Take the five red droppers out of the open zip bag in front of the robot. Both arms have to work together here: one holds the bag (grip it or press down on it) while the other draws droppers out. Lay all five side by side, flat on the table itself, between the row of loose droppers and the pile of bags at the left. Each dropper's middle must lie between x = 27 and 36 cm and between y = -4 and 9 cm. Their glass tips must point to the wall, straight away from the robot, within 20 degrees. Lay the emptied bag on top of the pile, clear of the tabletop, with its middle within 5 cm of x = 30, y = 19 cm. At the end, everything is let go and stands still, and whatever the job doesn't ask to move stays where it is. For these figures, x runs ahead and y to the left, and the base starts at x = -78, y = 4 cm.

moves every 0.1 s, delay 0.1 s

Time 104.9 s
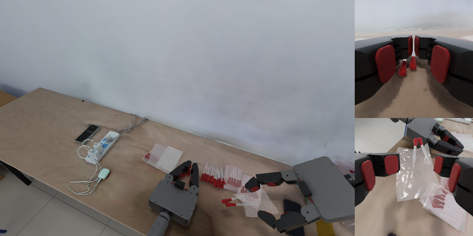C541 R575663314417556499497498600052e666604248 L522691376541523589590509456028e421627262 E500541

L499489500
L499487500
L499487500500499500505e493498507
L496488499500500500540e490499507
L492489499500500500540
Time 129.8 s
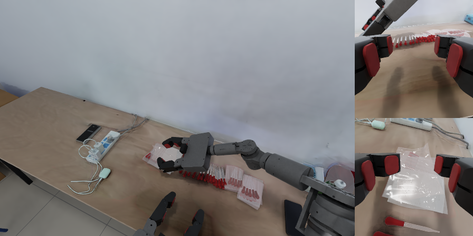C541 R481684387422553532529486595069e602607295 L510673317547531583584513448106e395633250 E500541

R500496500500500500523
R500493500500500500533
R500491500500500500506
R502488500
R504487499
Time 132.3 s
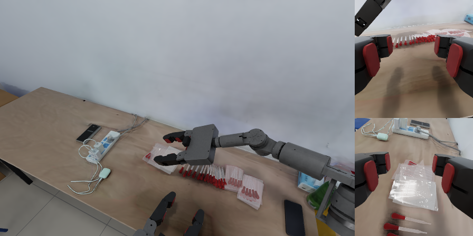C541 R484670385422554531529487595106e615601298 L510673317547531583584513448106e395633250 E500541

hold
hold
hold
hold
hold
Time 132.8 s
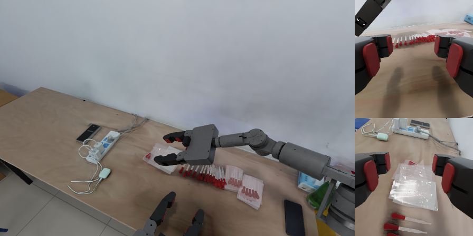C541 R484670385422554531529487595106e615601298 L510673317547531583584513448106e395633250 E500541

done
